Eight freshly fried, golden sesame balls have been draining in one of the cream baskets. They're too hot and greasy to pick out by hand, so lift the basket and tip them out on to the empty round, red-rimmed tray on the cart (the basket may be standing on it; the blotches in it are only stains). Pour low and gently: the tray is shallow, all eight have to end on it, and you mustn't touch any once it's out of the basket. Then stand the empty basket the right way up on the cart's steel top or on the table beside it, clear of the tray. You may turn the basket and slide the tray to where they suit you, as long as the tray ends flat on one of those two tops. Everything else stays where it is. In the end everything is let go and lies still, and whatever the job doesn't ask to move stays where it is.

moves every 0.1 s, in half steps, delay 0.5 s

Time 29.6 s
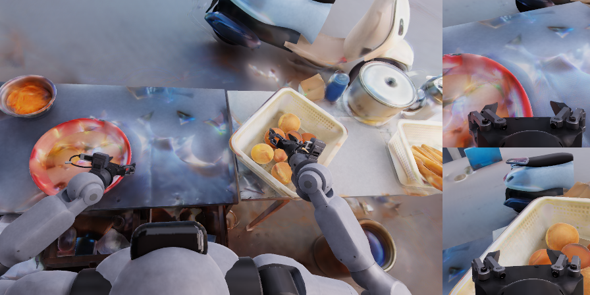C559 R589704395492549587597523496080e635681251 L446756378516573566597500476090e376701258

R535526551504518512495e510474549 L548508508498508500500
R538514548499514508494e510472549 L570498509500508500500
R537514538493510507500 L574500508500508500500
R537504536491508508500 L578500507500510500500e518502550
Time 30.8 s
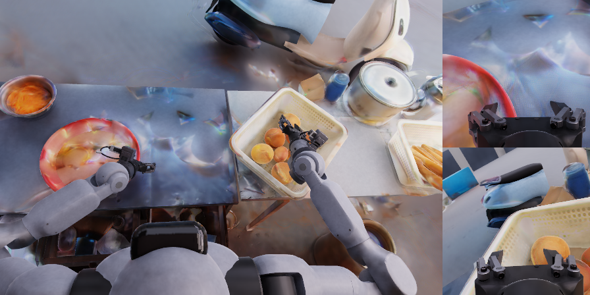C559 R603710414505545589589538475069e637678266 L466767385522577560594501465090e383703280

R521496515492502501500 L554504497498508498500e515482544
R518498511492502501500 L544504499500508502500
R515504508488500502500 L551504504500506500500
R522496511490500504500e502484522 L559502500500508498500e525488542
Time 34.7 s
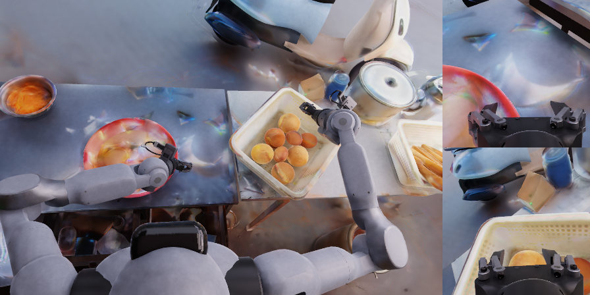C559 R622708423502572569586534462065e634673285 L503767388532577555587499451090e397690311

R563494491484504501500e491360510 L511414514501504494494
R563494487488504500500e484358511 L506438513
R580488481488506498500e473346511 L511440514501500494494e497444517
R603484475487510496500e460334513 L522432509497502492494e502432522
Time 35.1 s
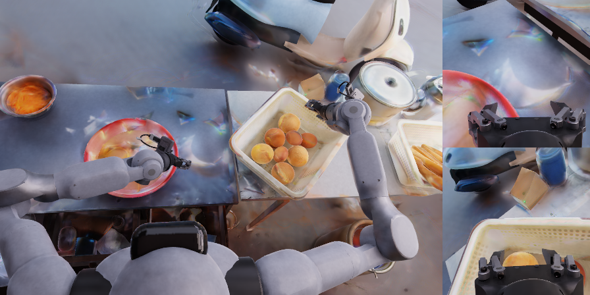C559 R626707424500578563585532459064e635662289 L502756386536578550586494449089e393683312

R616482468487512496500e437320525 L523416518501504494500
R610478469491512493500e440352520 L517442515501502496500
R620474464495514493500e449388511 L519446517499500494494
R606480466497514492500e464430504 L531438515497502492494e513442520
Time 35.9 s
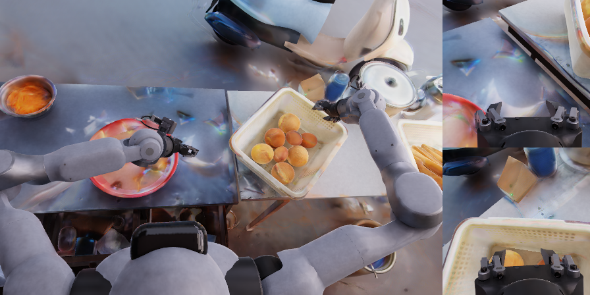C559 R634709423497585552585530456061e627625296 L509734386545577544582483445077e393667317

R541512477504508497500 L552438522496504490500e535446525
R523512482e530530471 L534450521501502494500e525440516
R521512482504504499500e534538462 L531466527501500496494
R522510484508506501500 L552472522497502494494
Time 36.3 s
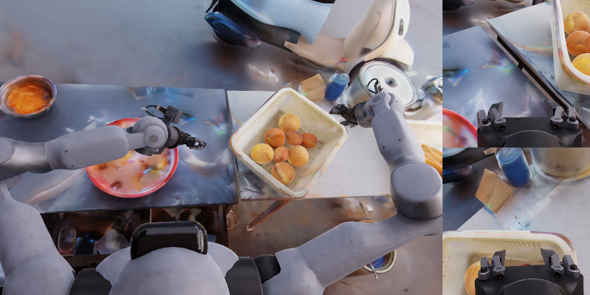C559 R651706417504586551583526450061e622615296 L517723387551576539579476444071e397657321

R525512480508506501500 L561466524497502492500e549470524
R517512483506504501500 L542468521499500494500e535462514
R513512484506504499500 L529484526502500498500
R512508486506504499500e523534466 L530496521
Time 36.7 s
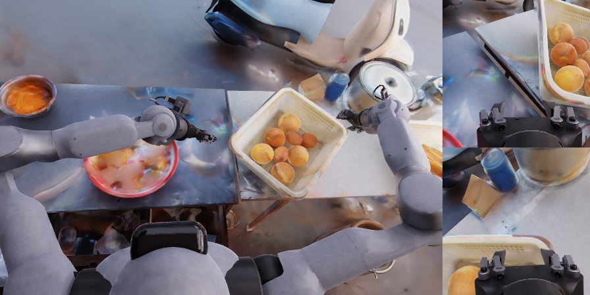C559 R659708413509585552581524447061e626618292 L527715388557575535576469443065e403650325

R510512486504504501500e523538468 L529500517502500498500
R505508493506504501500 L523500516e526478508
R502500498506502499500 L519498517502498498500e523470506
R499504494 L511494516
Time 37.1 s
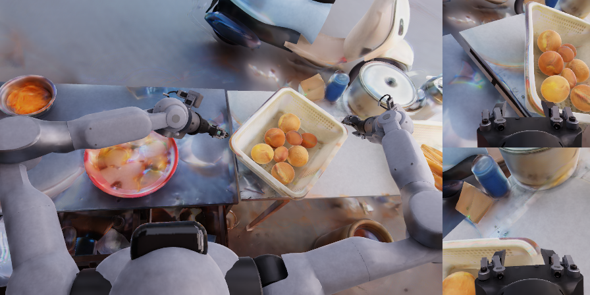C559 R665710409512582556579526445061e631624284 L538711390561573531573464442061e411646329

R501506494502502502500 L509494515502498500500
R503508495 L510492512
R503508495502502500500 L512494512500500498500e517480503
R503506495e509524482 L512494512e517476503
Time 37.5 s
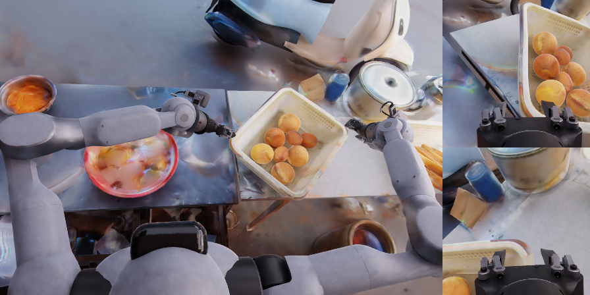C559 R668711407515580558577527443061e634629279 L544713392562572529572462442061e416645331

R499506496502500502500e510522484 L503492518
R492502501 L500490512
R492498503 L499490508
R494502501 L499490508
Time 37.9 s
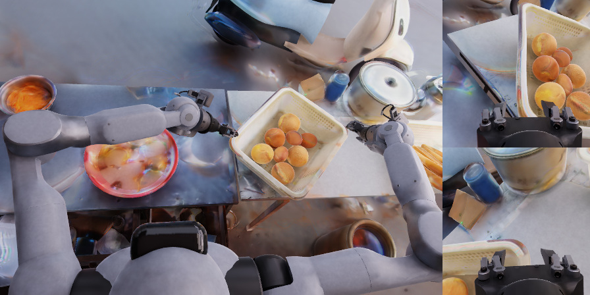C559 R669712405516579559577528442061e635631277 L547713393563572529571461442061e419643332

R496504501 L497490509
R496504501 L497490509
R496502501 L497492507
L499494506
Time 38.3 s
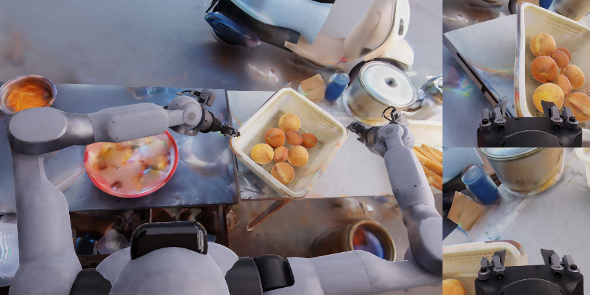C559 R670712405516578560576529442061e636634275 L548714393563572528571460442061e421641333

L499498504
hold
hold
hold
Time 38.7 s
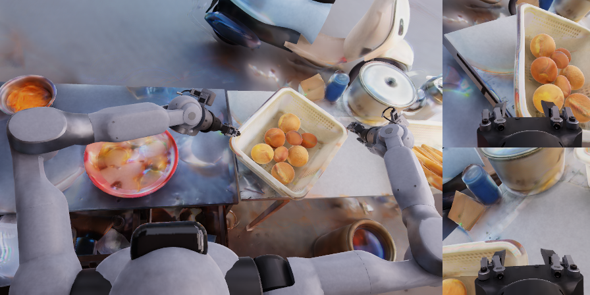C559 R670712405516578560576529442061e636634275 L548713394563572528571461442061e421640333

R492524503497498507500 L518520509
R487542506494496513500 L533536515
R494542503492496512500 L536544510
R503520504497500505500 L517526507
R503516504497500505500 L513520508
R497518505497498507500 L517522507
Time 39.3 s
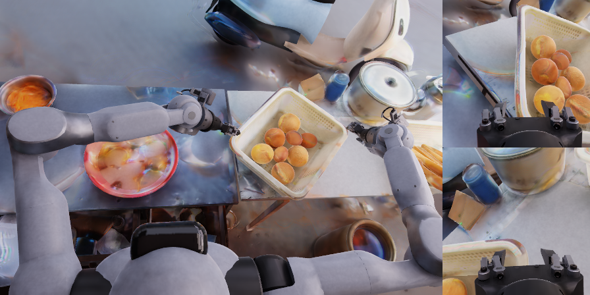C559 R669713405514579560576530443061e636634275 L549713395563572530572461442061e422641333

R501518504497498505500 L519526503
R500514502497498505500 L513520504
R501508504499500504500 L511516504
R501508504499500504500 L511514502
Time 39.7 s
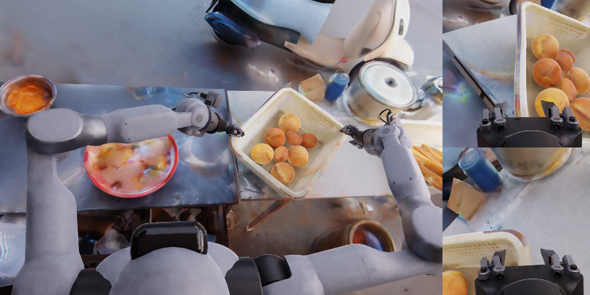C559 R666721406507582557575534443061e635632281 L554719397563572530572461442061e428644335

R499508504 L511514502
R501508504498498502500 L511514502
R499506504 L511514502
R502502502498500500460 L506510499500502500460
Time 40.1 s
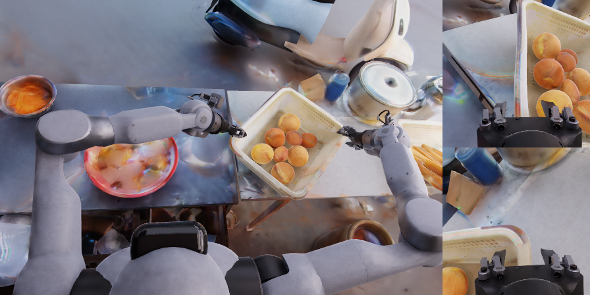C559 R665724406503583556575536444061e634632285 L557722399563572530572461442061e431646336

R500498502500500500460 L502506498500502500460
R503496504500500500460 L500504498500500500460
R502496502500500500470 L500504498500500500470
R502498502500500500477 L503502495498502498477
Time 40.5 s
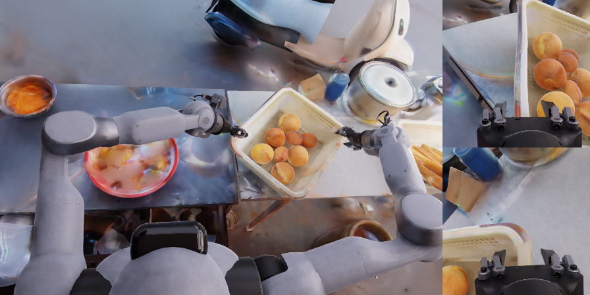C559 R664727407500584555574537444061e633632287 L559724400563572530572461442061e433648337

R502498502500500500477 L503502495498502500477
R502498502500500500477 L503502495500500500477e504490499
L503502495
L501500496
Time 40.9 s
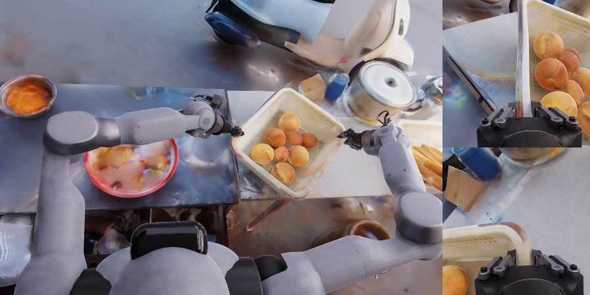C559 R664727407499584555574538444024e632632288 L559725400563572530572462442023e434648337

L501500496
L501500496
hold
hold
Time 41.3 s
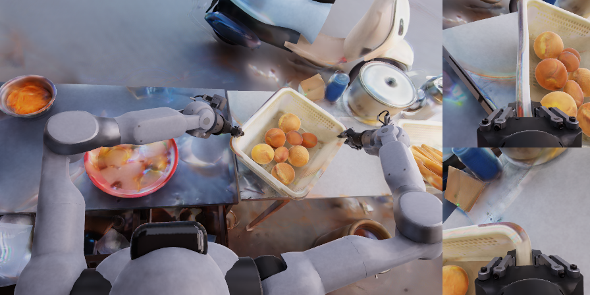C559 R665727407499584555574538444024e632632288 L559725400563572530572461442023e434647337

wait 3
R499478504502498498490 L499486496502500498490
R495458509503498495490 L497472494504498497490
R468444517506496497490 L471456499504494497490
R447442523506494499490 L451448500503492495490
R433464525506492499490 L438464502504492497490
R429486524504494499490e501502496 L432484503504494499490
R428498520502494500490e500506502 L432494503502494500490e438508480
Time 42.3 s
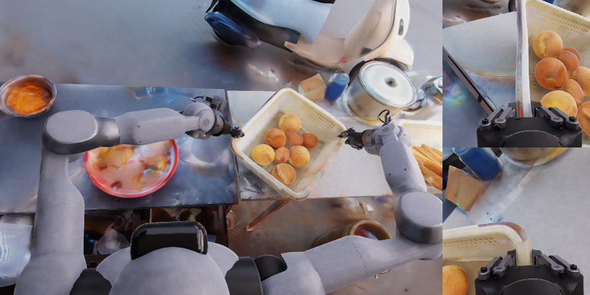C559 R664725407499584554575537444024e632632288 L559725399563571530571461442024e433646336

R429496522502494500490 L434494503502494500490e439510478
R429496522500494500490 L434494503500492498490
R427494524502494500490 L432494503502492500490
R452494518e501510506 L454492506
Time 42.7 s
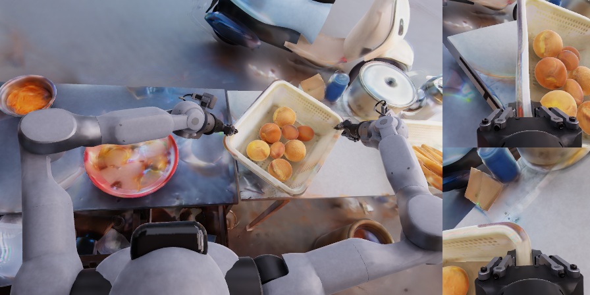C559 R654717410498583556577537448024e632629285 L549718398563570534573461444023e423643334

R450494516502496500490e503514506 L454492504502496500490
R438496518500494502490 L442492504502494500490
R425494523502492500490 L432492503502494500490
R452494516 L456492505
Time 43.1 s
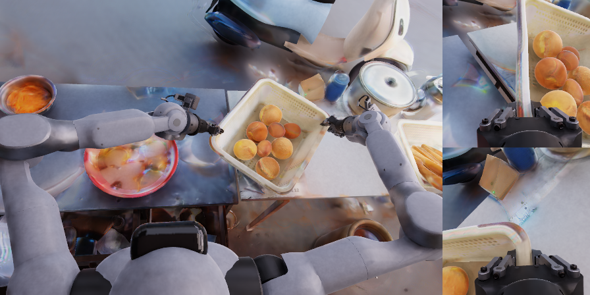C559 R640717414496583556579537451024e632628287 L536719397562570536575461447023e412644329

R452496516502496500490e500510510 L454494504502496500490
R438496518500496502490e499514516 L442494504502494500490
R425494523502494502490 L432492505502492500490
R452492516 L456494505
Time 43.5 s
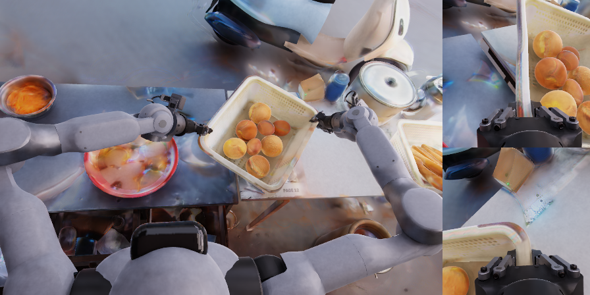C559 R630717417494583556580537453024e631629289 L527719397561570538577461449023e404644325

R450494516502496500490 L454494504500496500490
R436496519500494500490e493512521 L442494504502494500490
R425492525502492500490e494516525 L430492504502492500490
R452492516 L456492505
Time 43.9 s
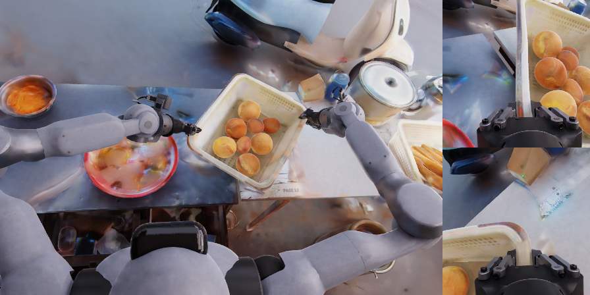C559 R617718420492583556582537457024e630629293 L514718396559570540579461452024e396643320

R452494514 L454494506
R438494518502496500490 L442494506502494500490
R425492523502492500490e489516528 L430494504502492500490
R452494514e500526514 L456494503
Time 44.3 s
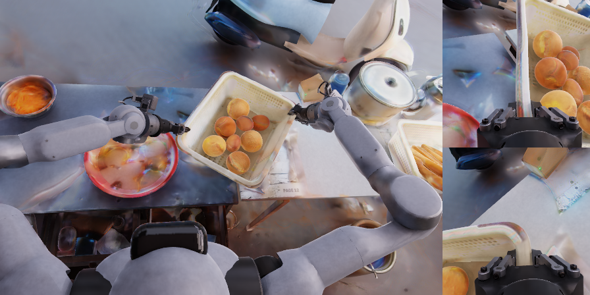C559 R606717423490583555584537459024e628629297 L504719396558570542580461455024e389643314

R452496514502496502490 L456494505502496500490
R438496516502496502490 L444492505502494500490e476488467
R424492521502494500490 L430492504502492500490e473488458
R452490514e495524519 L456492505
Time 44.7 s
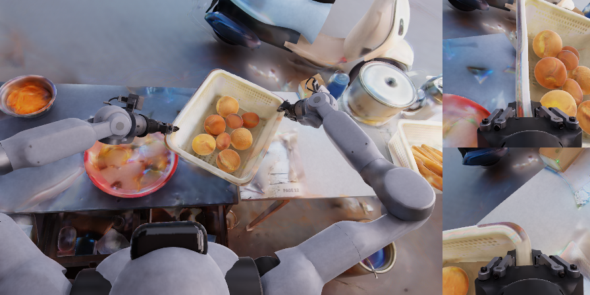C559 R595717426489583555585537462024e625629302 L494719396556570544582461457024e383643308

R454494514502496502490e499536518 L456494505502496500490
R440496516501494504490 L446492505502494500490
R425492523502494502490 L432492505502492500490
R450488518e488520522 L455492508
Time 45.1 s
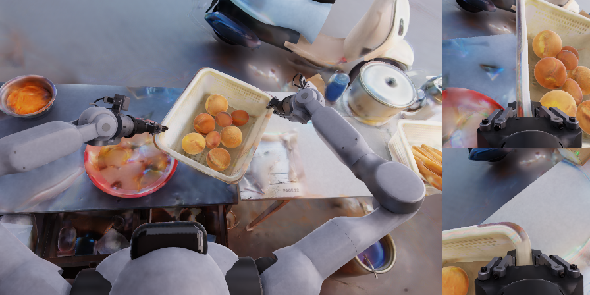C559 R583718429487583555586537465024e623631307 L483719395555570546583461460024e378643301

R452490514502496500490e491530522 L454492506502494500490
R438492518502494502490 L446492505502494500490e484492466
R425490523502494502490 L432492505502494500490e481492461
R452490516 L456492505
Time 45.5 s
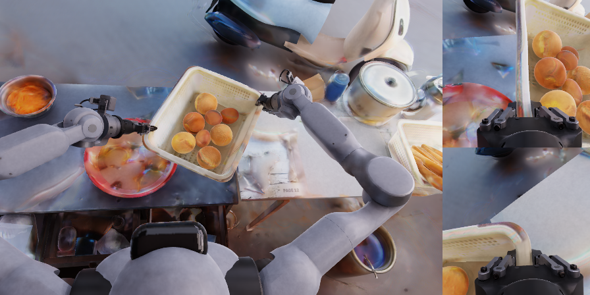C559 R572718432485583554587537468024e620635312 L473719395554570547584461463024e374642295

R452486516504496501490e489534520 L456494505504494499490
R440486518506494501490e486542525 L446496505506494499490
R424486521506494501490 L434496505506492499490
R452488514 L456494505504494497490
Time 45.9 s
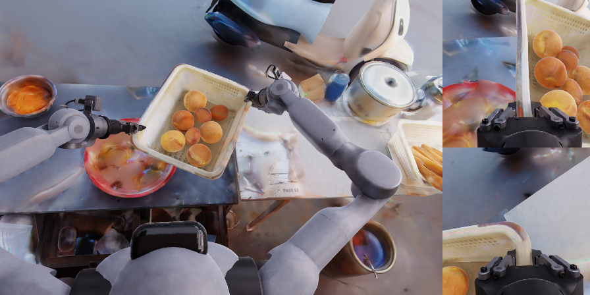C559 R563718434484583554588536470024e617638317 L465719394552570549585461465024e371642289

R452480514508496499490e485524517 L457498507508494497490
R440474518512496498490e483532519 L446502507512494496490
R426474516512494498490 L434508505513492496490
R451482510508496501490 L456504505510496498490
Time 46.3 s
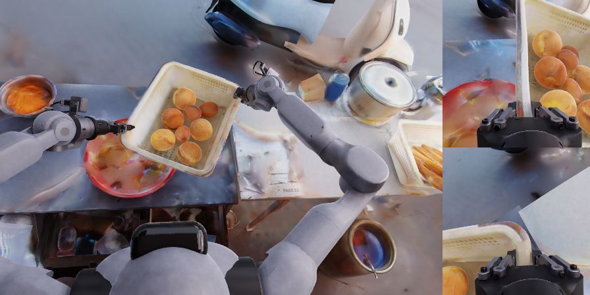C559 R550717438482582555590537474024e613643323 L453719394551569552586461467024e368643282

R451478510510496498490 L456504505510496498490
R438470514516494497490e479524518 L444506507513494496490
R423466515518494497490e473528523 L434512505515492495490
R448476507510496500490 L454508506512494498490
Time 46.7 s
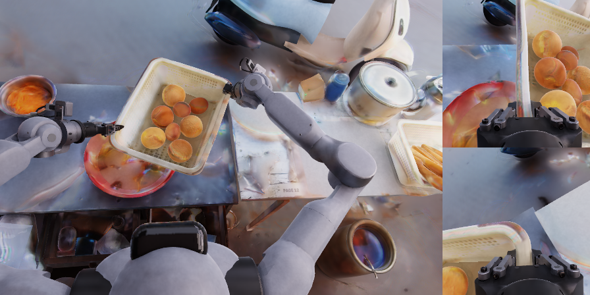C559 R539714441482579558591536479024e608646328 L444720394550565557587461468024e365646275

R448474507510496500490 L452506506510494498490
R435468513514494500490 L443502510514494498490
R421466513516492497490 L430506508514492498490
R446474507510494498490e476510514 L452504506510494498490
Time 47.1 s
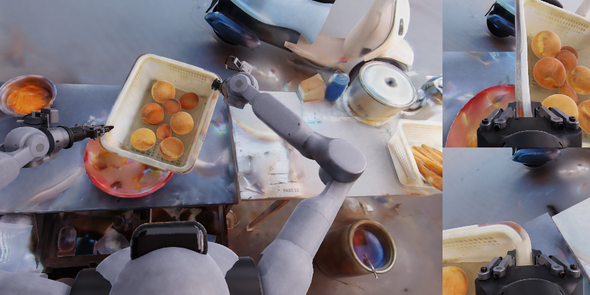C559 R529711443482576563592535484024e604648331 L436722394550560562586462467024e363648269

R448474507512494500490e480514513 L452500506512494498490
R437470511515494504490 L442496508516494499490
R428468508515494504490 L436500507514492502490
R431466510517492503490 L438496506515490504490
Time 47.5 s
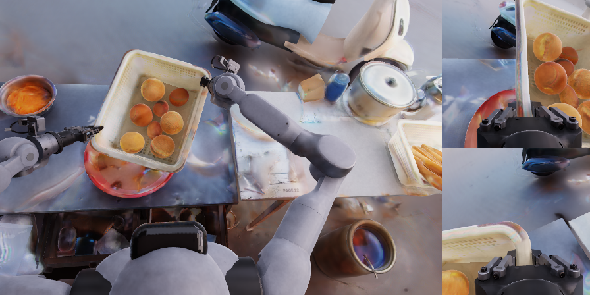C559 R517707445481570569593535490024e598650335 L425724395549553570587463467024e362650263

R427464510519490505490 L436492507519490505490
R442474506515492504490e479516510 L448494505515494504490
R444478503515492506490e481524509 L448494503513494506490
R434470507518492509490 L440488504520492509490
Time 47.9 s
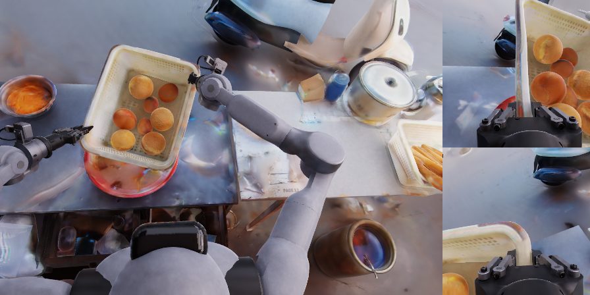C559 R506704447479564574594535496024e593652338 L416725395547546575588465467024e362651259

R432472507520490513490 L438486502520490511490
R439480508518490513490 L443486499518490511490
R449486509517490515490 L453482498516490513490
R455488508517488517490 L457478497517488517490
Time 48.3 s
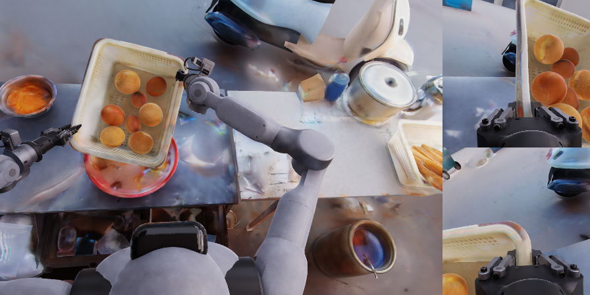C559 R494699449474555579593536505024e588654341 L406725396542539582590470468024e361652255

R463492510515488518490e499542496 L467472495515488518490
R465492510515490518490e497544496 L470470493515490518490
R467488512513490520490 L472460492515490518490
R470482513513490520490 L475456494515490518490
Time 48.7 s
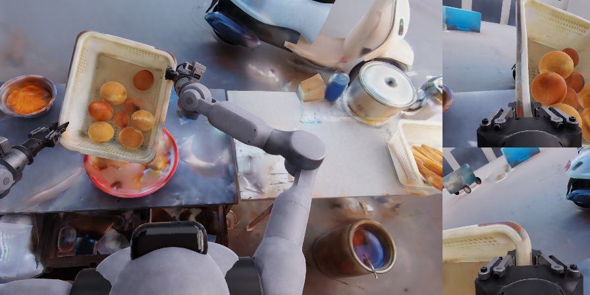C559 R482696451466542584589543515024e584659342 L396722396534531589594481470024e361653251

R476476512516490522490 L481452495517490519490
R478472512518490523490 L483448493520490521490
R482474511518492523490 L488448492518490521490
R487474508515494520490 L493452493515492518490
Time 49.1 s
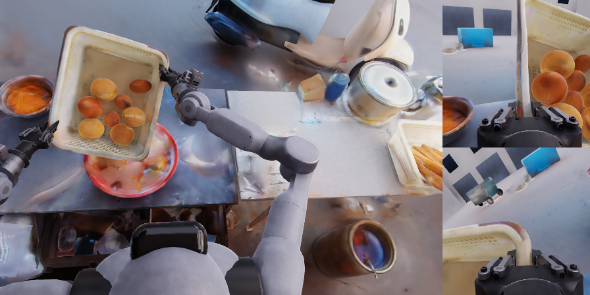C559 R475697453456531584583550525024e584666341 L390719395525526593597494476024e361653247

R491476508513494518490 L495458495514494514490
R493476505508496513490 L495468497512496510490
R491470506511494514490 L495462495513494514490
R487456504517492519490 L495448493517492519490
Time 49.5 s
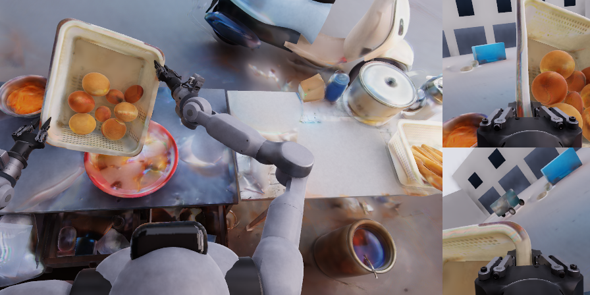C559 R469695455445513583571559538024e583673341 L386710393514518597598513484024e362654241

R492466503513496514490 L497464494512494510490
R496478501505498505490e495512497 L496484499
R496482499 L494490501
R496482499 L492492501
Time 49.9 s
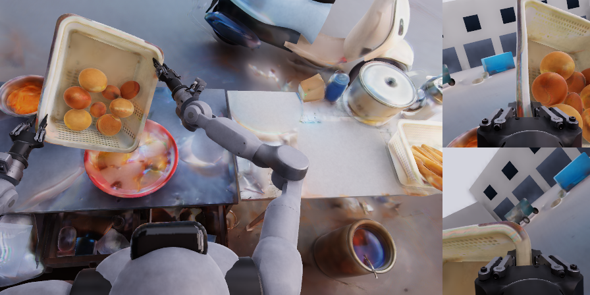C559 R468694457442501581563563545024e581678340 L386704392509511599597524489024e362654238

R495482497 L490492502
R495482497 L490492502
R495482497 L492492501
R495486497 L492494501
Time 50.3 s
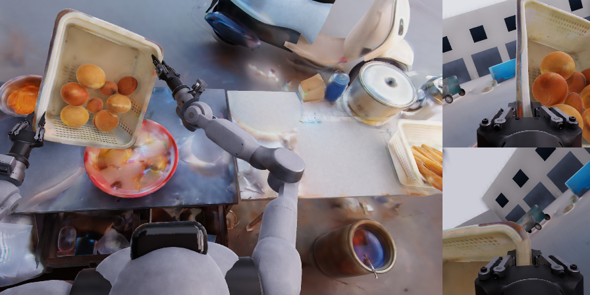C559 R467691458440493580558564550024e580682339 L386700391506507600595530493024e362654237

R498490498 L494496499
R498494498 L496500499
Le499492504
hold
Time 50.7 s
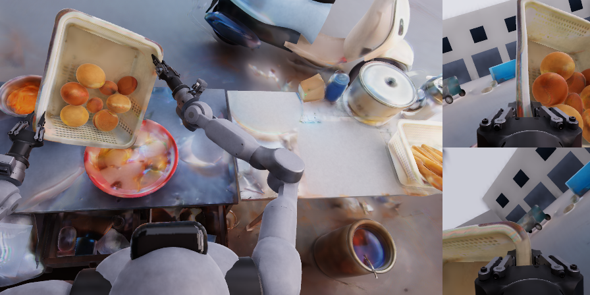C559 R467690458440492579558564550024e579682339 L386699391506506600595530493024e362654237

hold
hold
hold
hold
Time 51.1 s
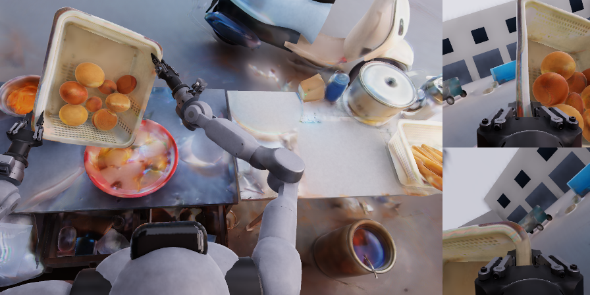C559 R467689458439492579557564551024e579682339 L385699391505505600595530494023e362654237

hold
hold
hold
R495488495511498502490 L499508492511498502490
